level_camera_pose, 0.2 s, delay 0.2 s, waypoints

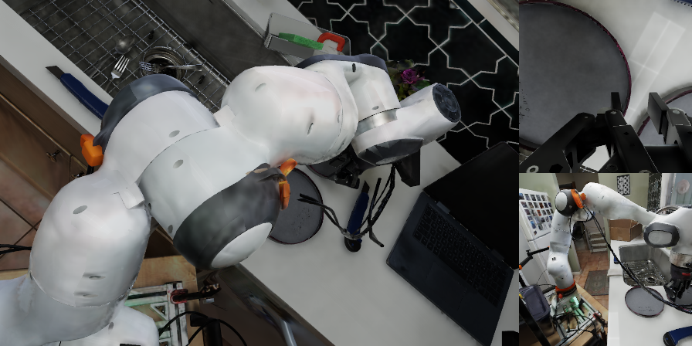R 519 802 350, 1 100 1, -19 1 -98, 32. Camera 856, 36 87 34, 92 -38 0
R630701338501600501481501402032

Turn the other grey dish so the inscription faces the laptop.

R630701337500600499482499402032
